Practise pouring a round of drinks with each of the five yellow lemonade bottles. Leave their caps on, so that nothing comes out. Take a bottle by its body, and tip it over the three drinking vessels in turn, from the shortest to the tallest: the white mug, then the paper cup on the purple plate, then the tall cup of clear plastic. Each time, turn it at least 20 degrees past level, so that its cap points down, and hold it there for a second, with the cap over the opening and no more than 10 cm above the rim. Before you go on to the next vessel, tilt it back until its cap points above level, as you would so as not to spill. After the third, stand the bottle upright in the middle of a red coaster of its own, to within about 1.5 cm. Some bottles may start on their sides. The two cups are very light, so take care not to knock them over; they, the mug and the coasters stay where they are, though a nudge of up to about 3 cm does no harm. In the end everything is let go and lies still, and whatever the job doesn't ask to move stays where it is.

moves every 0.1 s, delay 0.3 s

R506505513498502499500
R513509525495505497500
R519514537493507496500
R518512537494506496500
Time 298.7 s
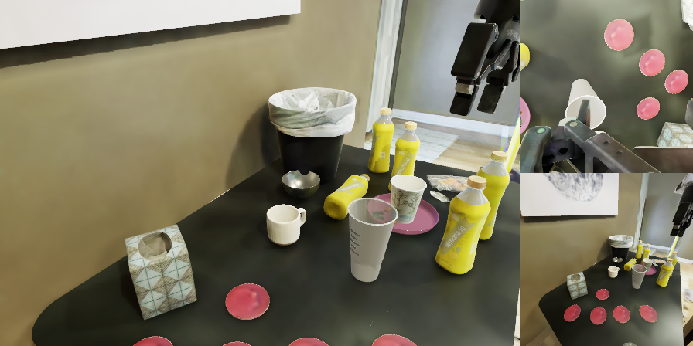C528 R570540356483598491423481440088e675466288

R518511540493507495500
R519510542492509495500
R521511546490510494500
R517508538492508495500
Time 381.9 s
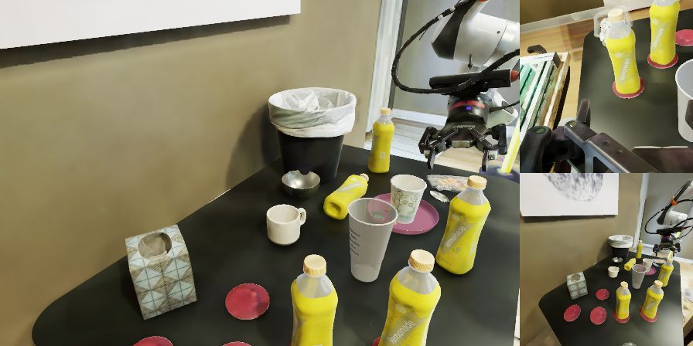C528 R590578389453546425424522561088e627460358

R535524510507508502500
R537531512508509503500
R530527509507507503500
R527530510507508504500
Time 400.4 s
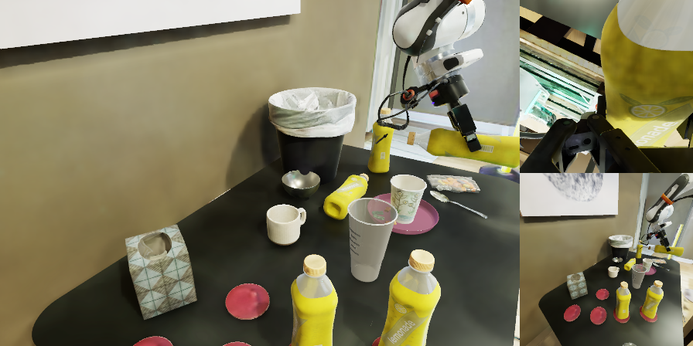C528 R617581418532581451539536585061e619460355

R468487468493488514490
R468486465489488510490
R468484463487488506490
R471484467487489504490
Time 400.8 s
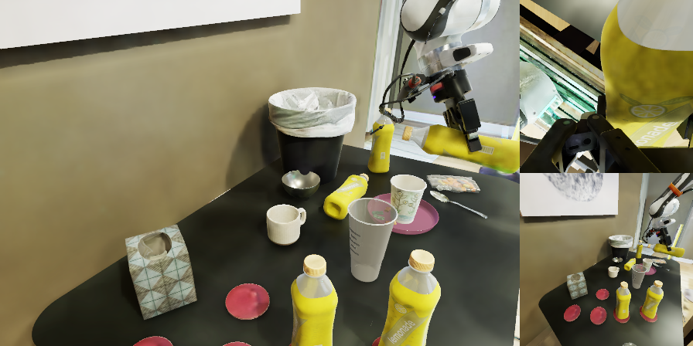C528 R608578408524584451525544586061e624455346

R469486467485490500490
R468488468484491497490
R470490474486493496490
R472495480488496489490
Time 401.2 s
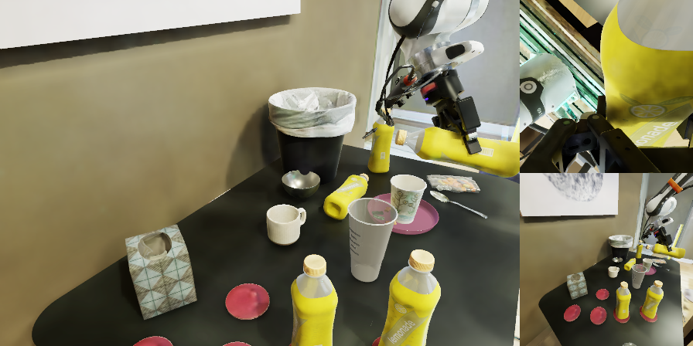C528 R600574397528579445513554583061e623455344

R475498484490499483490
R481499492493501485490
R481501495494502482490
R482500497494502481490
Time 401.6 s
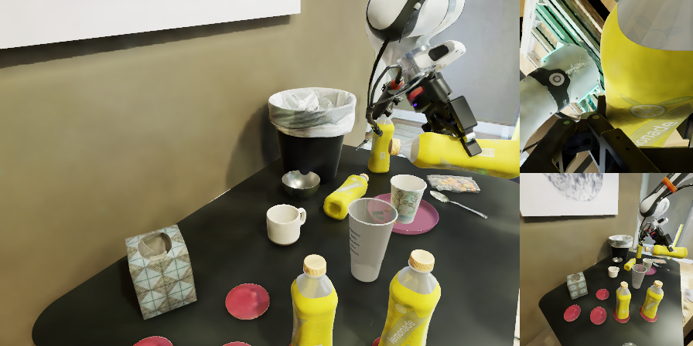C528 R594571387538569439510562577061e619456345

R485499500495502483490
R484499502495502483490
R485499503495501483490
R486499503496501482490
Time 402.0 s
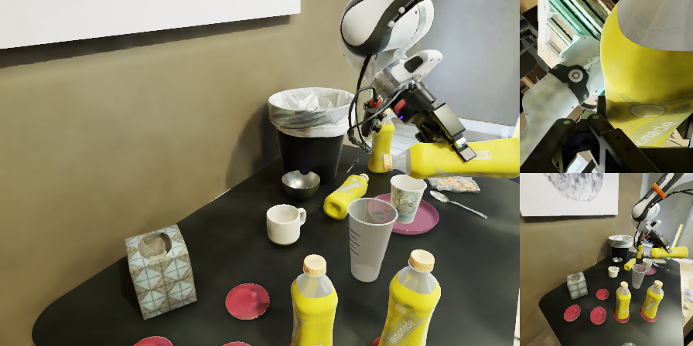C528 R590571383549559435521564574061e611460349

R487500505497501486490
R487501506497500485490
R487500507496500484490
R487500507495500482490
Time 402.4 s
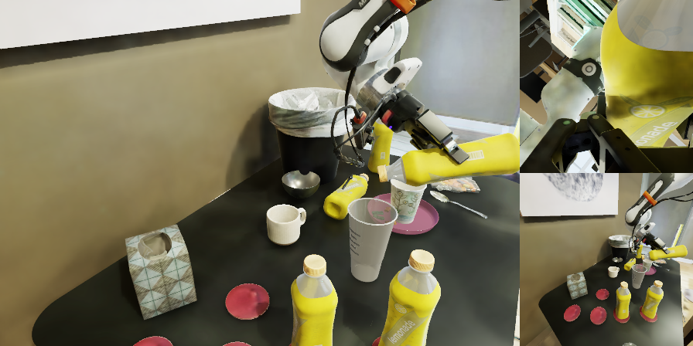C528 R587571381556548433532562572061e604464353

R489501508496500486490
R491503509498500490490
R493502509499500494490
R495499508499500497490
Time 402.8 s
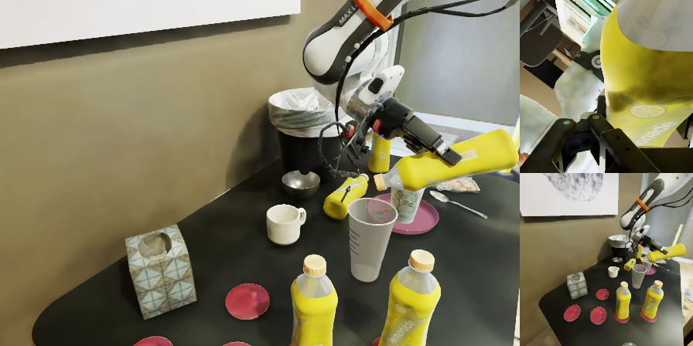C528 R585570380562538431541559569061e598470356

R496497507
R496497507
R497499506
R499501504
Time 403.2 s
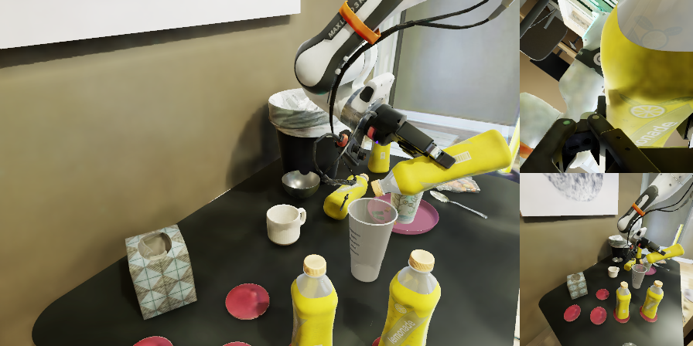C528 R584571381564534431544558569061e595473358

R500502503
R501502501
hold
hold
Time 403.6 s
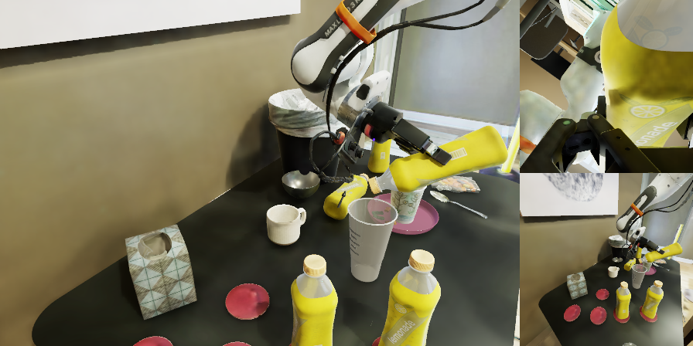C528 R583571382564533431544558569061e594474359

hold
hold
hold
hold
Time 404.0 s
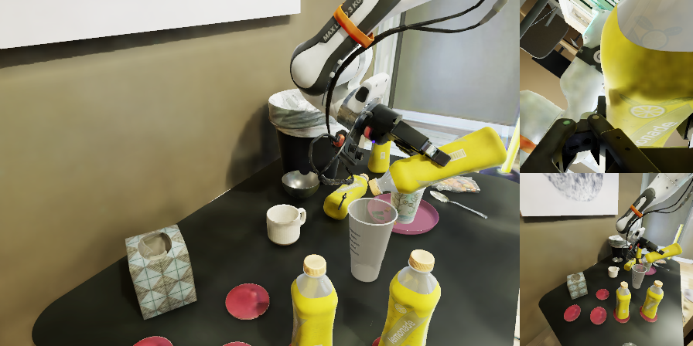C528 R583571383564533431545557569061e593475360

hold
hold
hold
hold
hold
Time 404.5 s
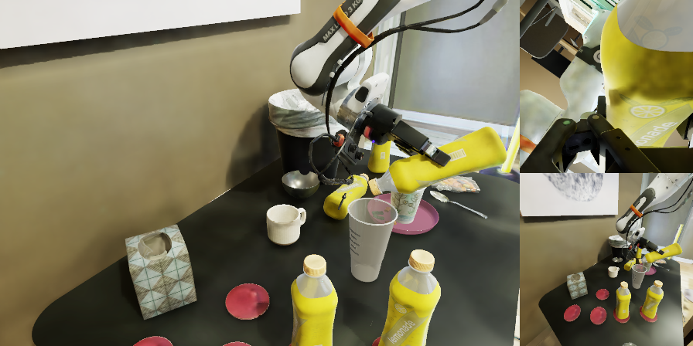C528 R583571383564533431545557569061e593475359

hold
hold
hold
hold
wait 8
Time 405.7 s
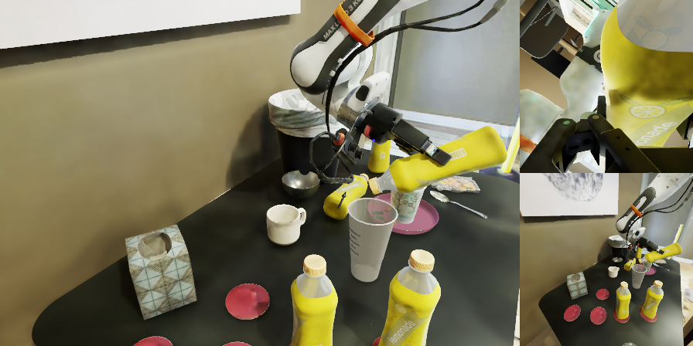C528 R583571383564533431544558568061e593475359

hold
R502499499502500508490
R504498498504500516490
R502497496505500524490
R500495493506500528490
R493494489506501530490
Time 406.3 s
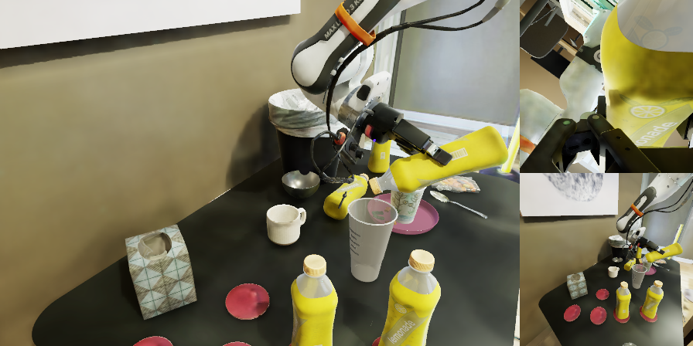C528 R583571382564534431543559569061e595473358

R488495486506502530490
R480497483506502530490
R474498482506501530490
R466497481505499526490
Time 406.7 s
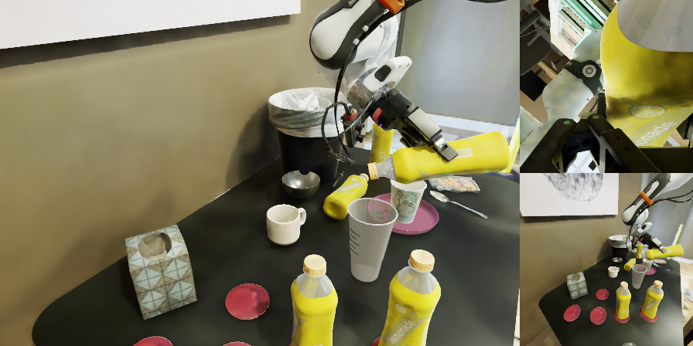C528 R583570382554552434526564572061e604464352

R459495480504496522490
R458494482503495516490
R454496483503492516490
R450499486503490517490
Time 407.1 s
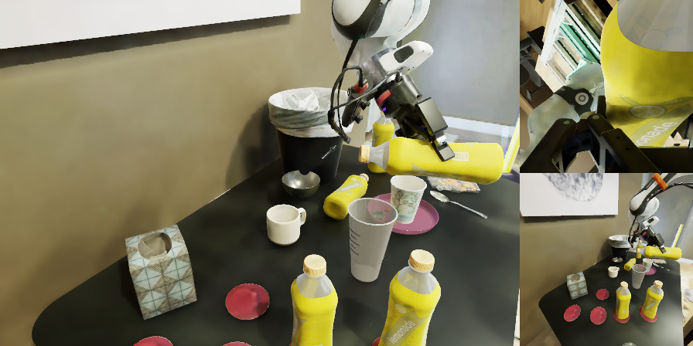C528 R576568378538568437508565575061e613457344

R455500489502491516490
R454502491501490517490
R452502492501489518490
R458502495501491516490
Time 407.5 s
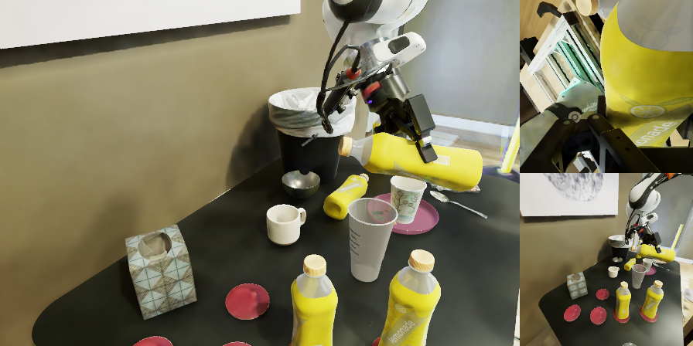C528 R564566373532575442490563577061e616455339

R454503495500490516490
R450504496500488518490
R456504498500490515490
R452506498499489515490
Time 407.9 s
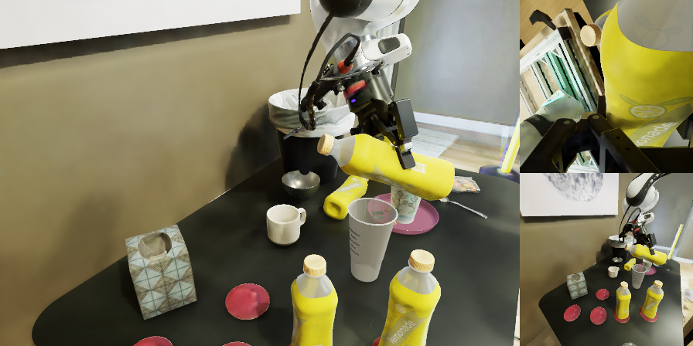C528 R553567369527580447472559575061e615455337

R449508498498487516490
R454509500498490514490
R450513499497489514490
R447515499496487515490
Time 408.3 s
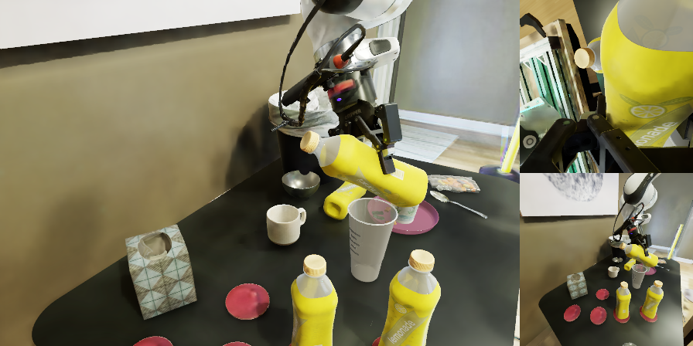C528 R543567367520584450454553571061e614455336

R453514500496489513490
R450517499495488513490
R446519498494487514490
R452517499495489513490
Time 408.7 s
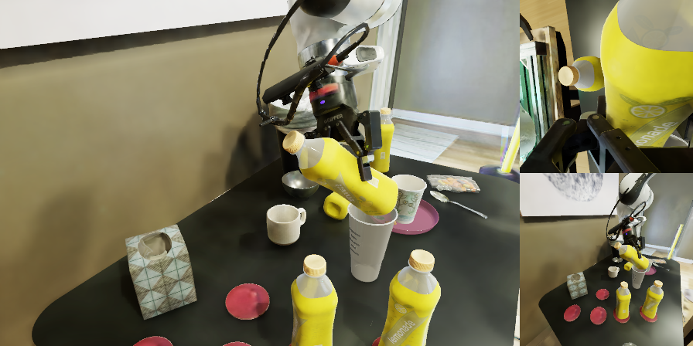C528 R533569365515586451437547562061e611456337

R449520497494488513490
R447522496493487514490
R452520496493489512490
R450523495492489512490
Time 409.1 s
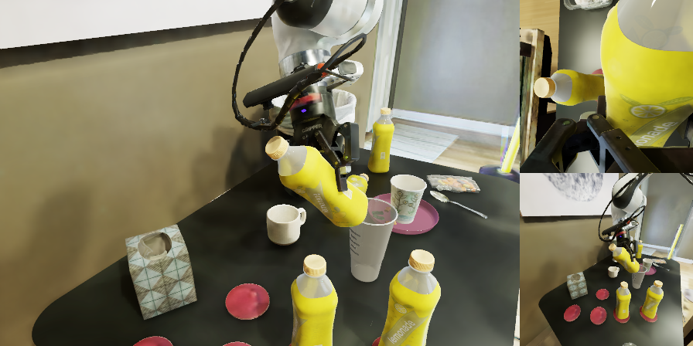C528 R523573364511586449424540551061e605459340

R448526493490488513490
R452524494491490512490
R451528491489490512490
R451530489488490513490
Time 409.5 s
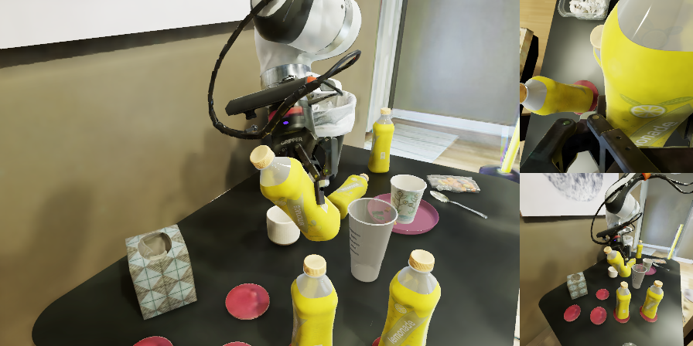C528 R513577361508584446414533538061e598463344

R454529490488491512490
R456531487487491512490
R457533483486491512490
R459532482486492511490
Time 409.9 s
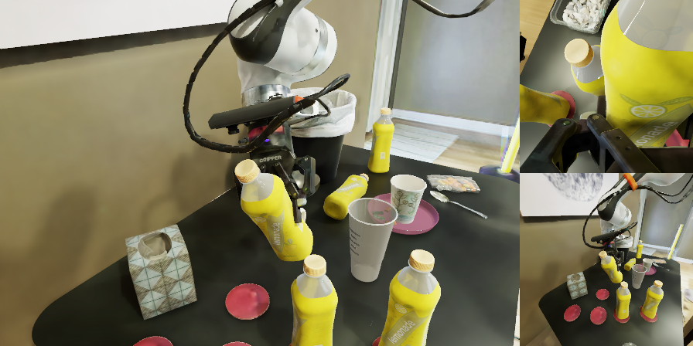C528 R503583357506580440406525524061e591470348

R462534478484493511490
R464535475483493510490
R467535474483493510490
R471537472482494510490
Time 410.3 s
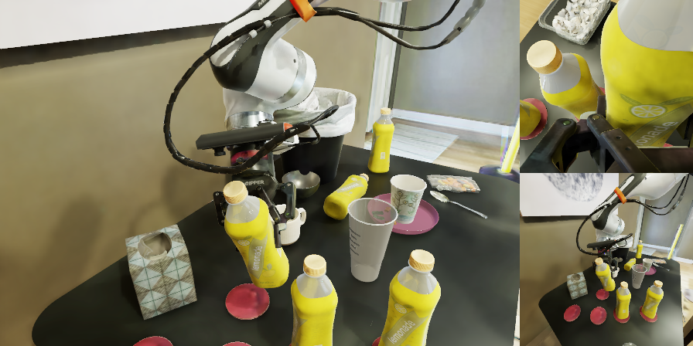C528 R495592351505574433402516511061e584479353

R474537472482495510490
R478533475483497508490
R482530479486498506490
R484526484488500504490
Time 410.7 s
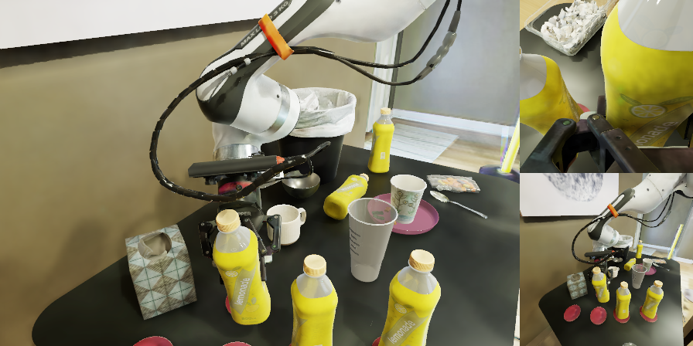C528 R488601342504565424400507501061e578489357

R486522487490501503490
R488519492492502502490
R489517496494502501490
R490515498495502501490
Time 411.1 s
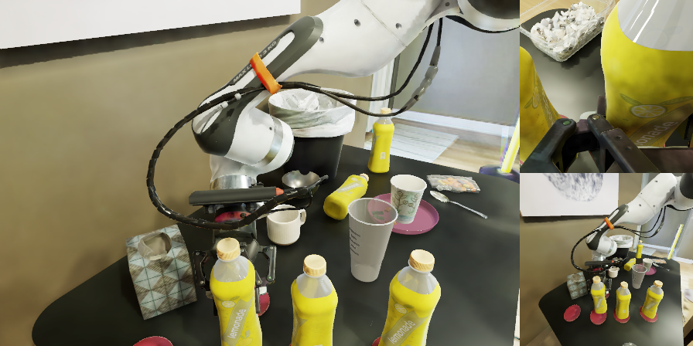C528 R486610336504558419400501496061e574498359

R490512499495502501490
R490512499496503500490
R490513499496503500490
R491513499496503500490
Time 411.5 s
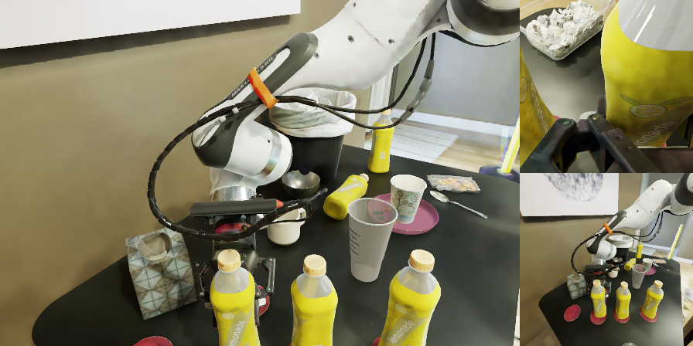C528 R486614334504556417400500495061e572502360

R491513499496503500490
R491514499496503500490
R491512499497503500490
R491510499497503500490
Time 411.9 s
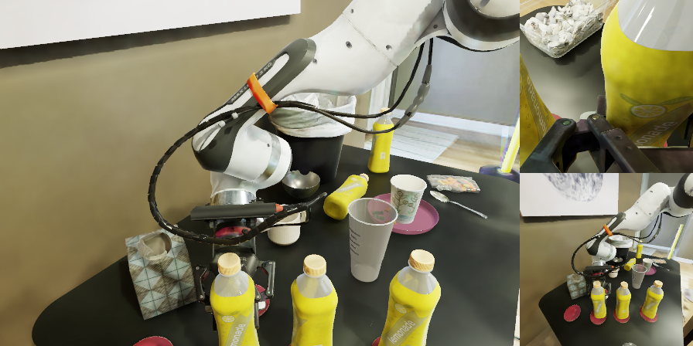C528 R485616334504555417400500495061e572504361

R491508499497503500490
R490507499497503500490
R491507499497503500490
R491508499497503500490
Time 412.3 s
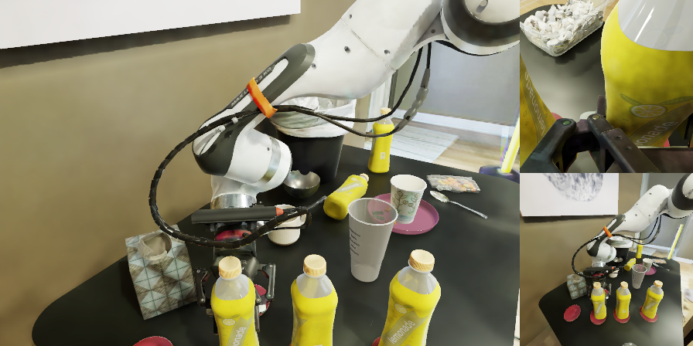C528 R486617334504555417400500495061e572505361

R492507499497502500490
R494506499
R496502500
R497501500
R497501500
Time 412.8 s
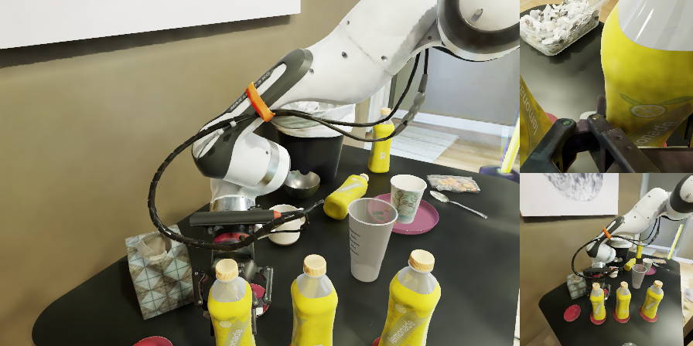C528 R484619334503554416400499496061e571507361

R498501499
R498501499
hold
hold
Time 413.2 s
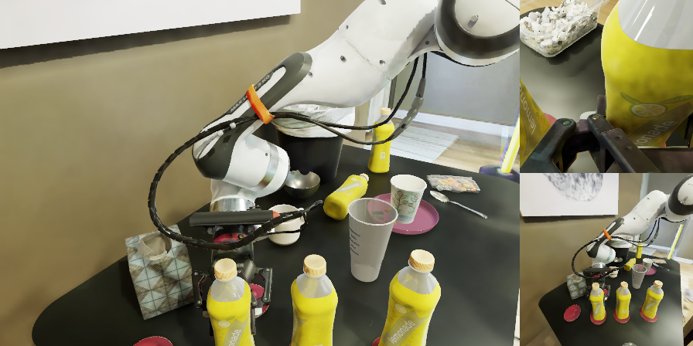C528 R484619334503552415400500497061e571509362

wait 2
R500501500501500500527
R500501501501500500527
R500500501501500500527
R500500502501500500526
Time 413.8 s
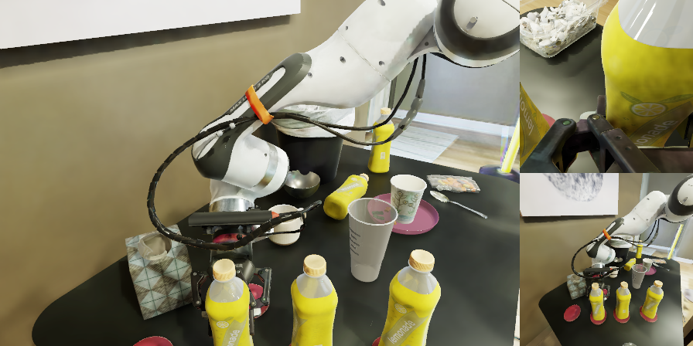C528 R483619334502552415400499497061e571509362

R502485519500500499518
R503470537500500499509
R510458553499503498500
R519450564498506496500
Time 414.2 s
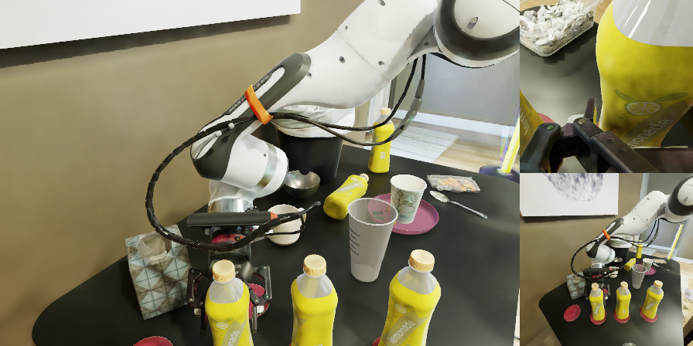C528 R482619334502553415400499497082e571509362

R529454561498508495500
R535459552498510495500
R538465542498510494500
R536474524498507494500
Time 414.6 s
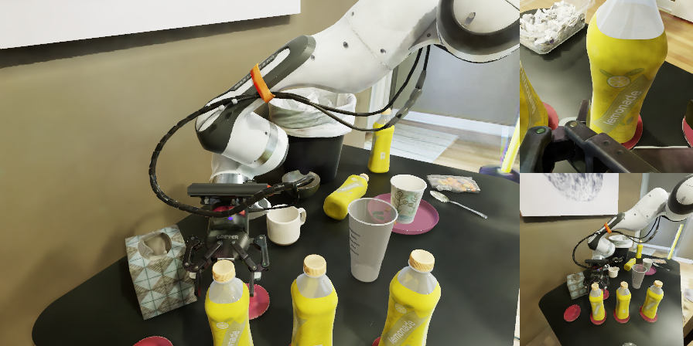C528 R480610348496553415400498503088e574507365

R539477520498508494500
R542477521498509494500
R546476526498511494500
R542479522499509495500
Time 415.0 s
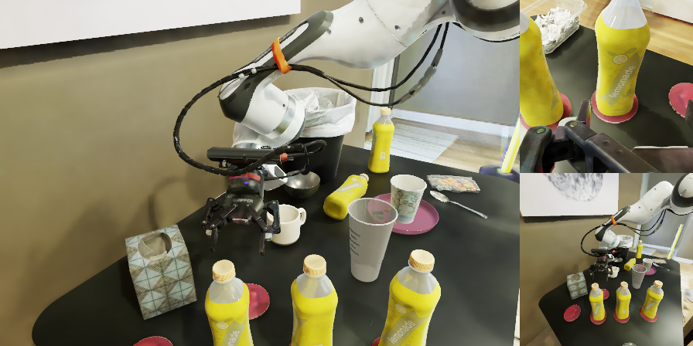C528 R485602362488551415401499514088e580501370

R543479523499511495500
R545481523499512495500
R547481525499513495500
R542484519500511495500
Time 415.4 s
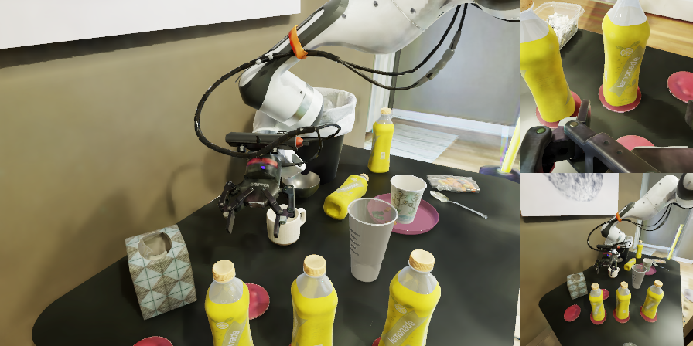C528 R492598370481550416403502523088e586495372

R543484520500512495500
R544485521500513495500
R547485524500514495500
R541487518500511496500
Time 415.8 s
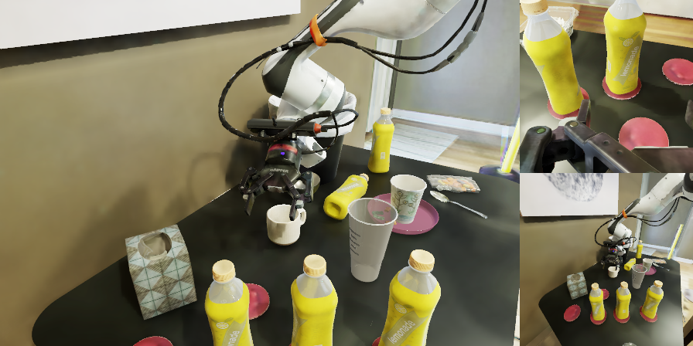C528 R500594379472550418406505535088e592489373

R543487519500512496500
R543488520500513496500
R546488522500515496500
R541489516499512496500
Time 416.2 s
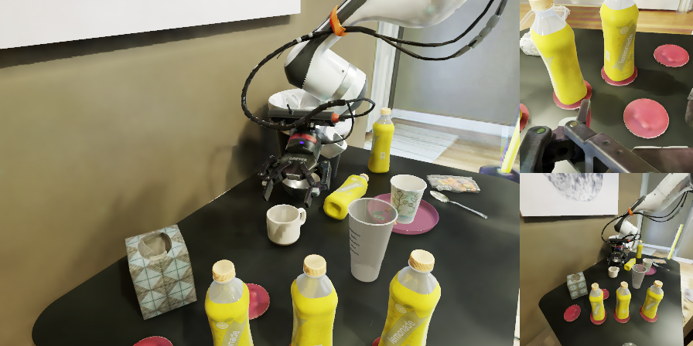C528 R508592388464550422411507546088e598484373

R542489517499513496500
R543490518500513496500
R545490522500515496500
R539490515500512497500
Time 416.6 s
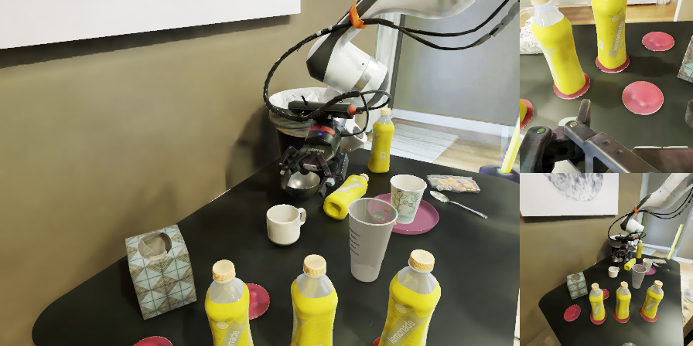C528 R517591396455551427418509556088e603480373

R540490516500513497500
R541491517500513497500
R545492521500515497500
R539492515500512497500
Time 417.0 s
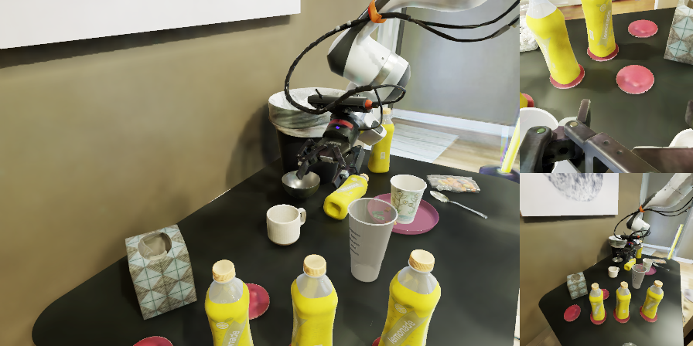C528 R525590405447552433426511566088e608477373

R540492516500513497500
R540493517500513497500
R542493520500515497500
R536493513500512498500
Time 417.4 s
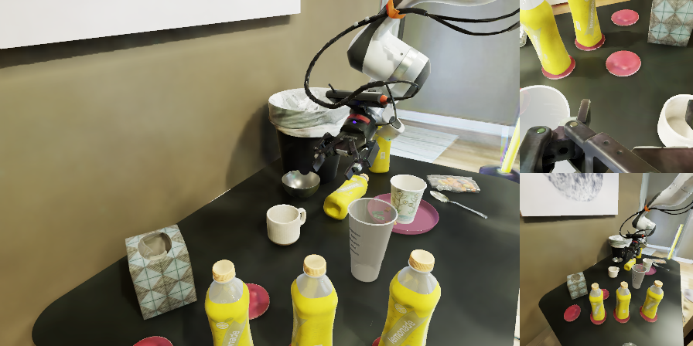C528 R534590414440554441435511575088e612474372

R537493515500512498500
R538494516500513498500
R541495520500514498500
R535495514500511499500
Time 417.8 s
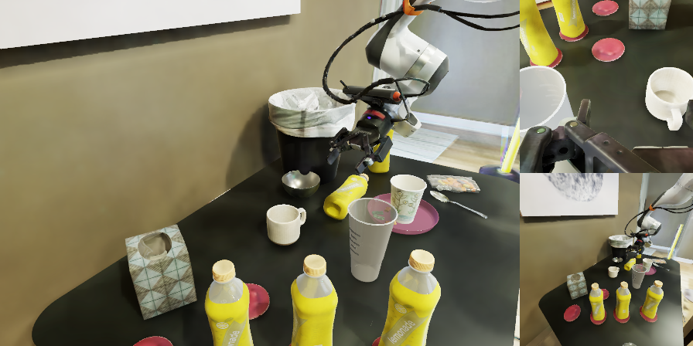C528 R543591422434556449445511583088e616473372

R536495515500512499500
R537496517500512499500
R540497521501514499500
R534496514500511500500
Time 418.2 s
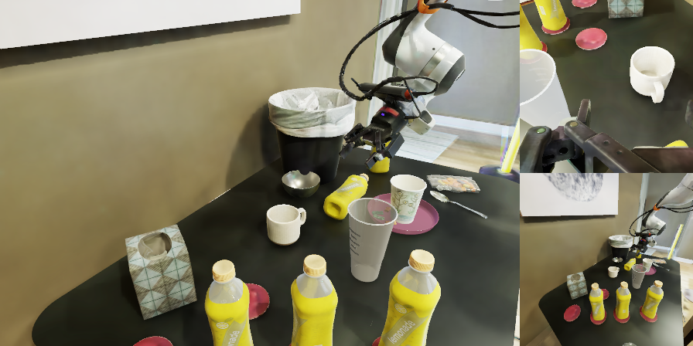C528 R551592430429557458456511589088e619472373

R535497515500511500500
R535498517501511500500
R538500522501512500500
R532500516501510500500
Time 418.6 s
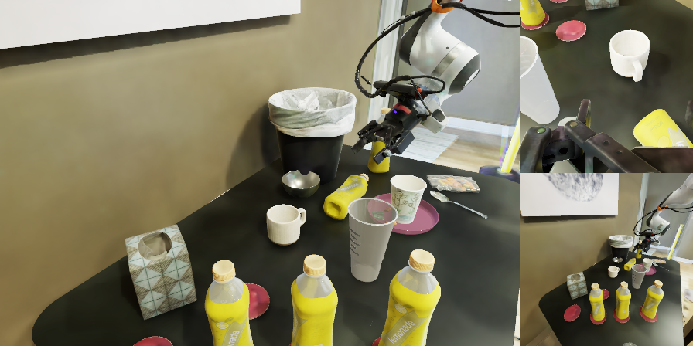C528 R560592439425558467467510594088e622472374

R533502518501510500500
R533505521501510501500
R536507526501511501500
R530506520501509501500
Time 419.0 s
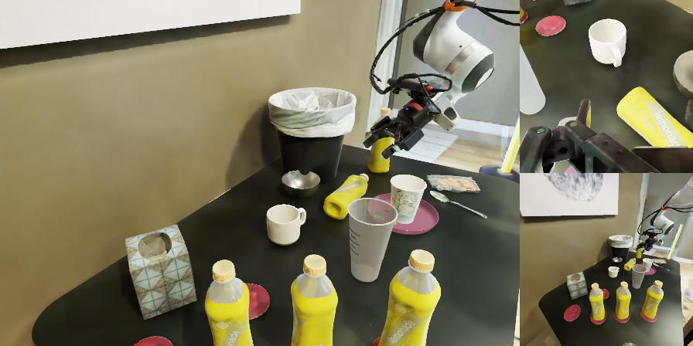C528 R568593447422559477478509597088e625472374

R531506524502508501500
R531507527502509501500
R534508532503510501500
R528507524502507501500
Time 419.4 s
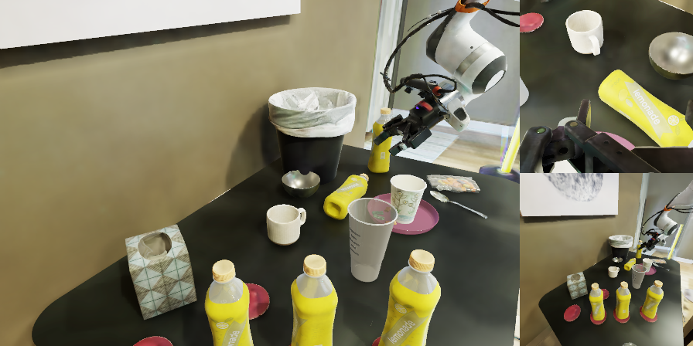C528 R576594455420559486489508599088e627474376

R530508526502507502500
R530508528502507502500
R533509533503509502500
R528508526503507502500
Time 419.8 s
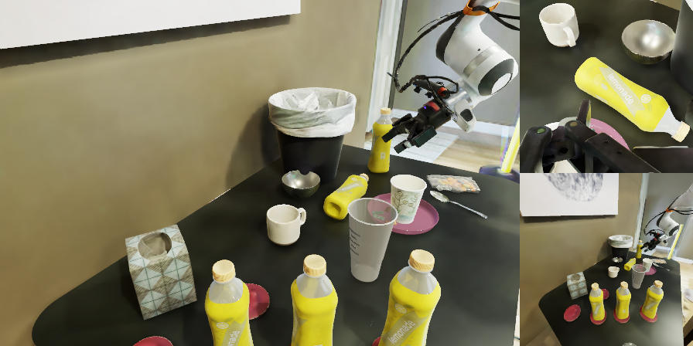C528 R584596463419559495498506600088e630476379

R529509527502507502500
R530509530502507502500
R532510535503508502500
R527508528502506501500
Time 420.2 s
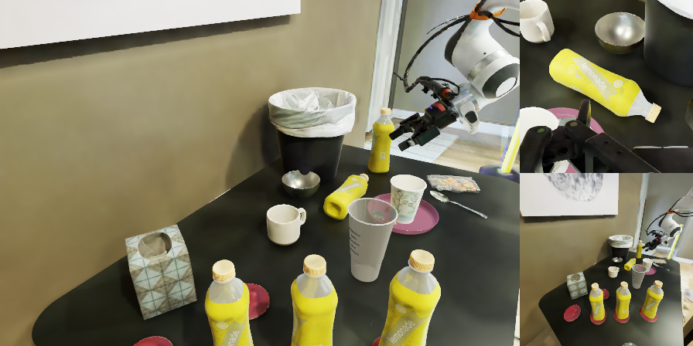C528 R591598473418557503507504600088e632480382

R528509529502506501500
R528509531502506501500
R530510536502507502500
R526509529501506502500
